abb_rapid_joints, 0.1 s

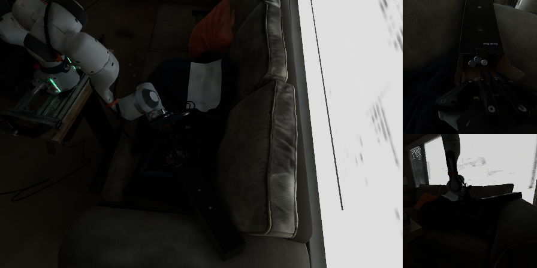R joints -37 54 23 -111 -142 126 -33, 642 -237 138, 59 -62 -51, -71 -71 5, 9. Camera 905 -796 1269, -14 53 -84, 97 26 0
MoveAbsJ [-36.8,54.2,22.9,-111.5,-141.9,125.9,-33.4], vmax, fine, tool0;
g_MoveTo 8.7;

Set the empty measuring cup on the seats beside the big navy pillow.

MoveAbsJ [-37.1,47.9,24.1,-119.7,-141.2,122.7,-30.7], vmax, fine, tool0;
g_MoveTo 8.4;
